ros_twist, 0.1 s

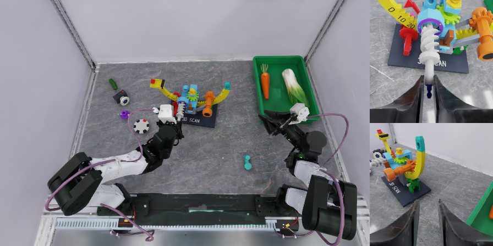R 295 -234 202, 75 64 15, 65 -76 0, 24. L 303 90 130, 94 -20 -26, -13 -96 25, 12. Camera -149 24 948, 48 4 -88, 1 -100 -4

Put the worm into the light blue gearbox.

right_twist: {linear: {x: 0.000, y: 0.000, z: 0.000}, angular: {x: 0.00, y: 0.00, z: 0.00}}
right_gripper: {position: 0.024}
left_twist: {linear: {x: 0.011, y: 0.001, z: 0.000}, angular: {x: 0.00, y: 0.00, z: 0.00}}
left_gripper: {position: 0.000}
